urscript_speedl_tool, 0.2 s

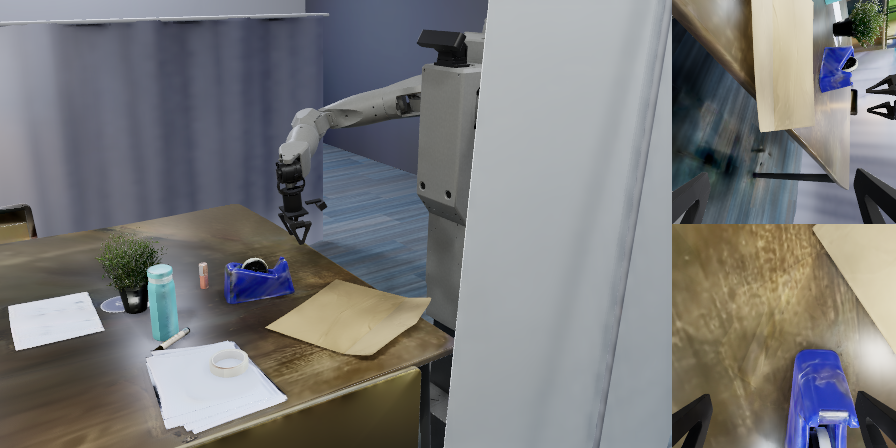R -123 738 1912, 9 100 3, 35 0 -94, 89. L 392 782 1715, -92 38 1, -37 -90 25, 89. Base. Head 0 58. Camera 895, 0 34 94, 100 0 0

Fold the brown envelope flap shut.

speedl(in_tool([0.000, 0.000, 0.000, 0.00, 0.00, 0.00]), a=5) # right
rq_move(2) # right
speedl(in_tool([0.000, 0.000, 0.000, 0.00, 0.00, 0.00]), a=5) # left
rq_move(3) # left
set_base([0.049, 0.007, 0.00])
set_head([0.00, 0.00])
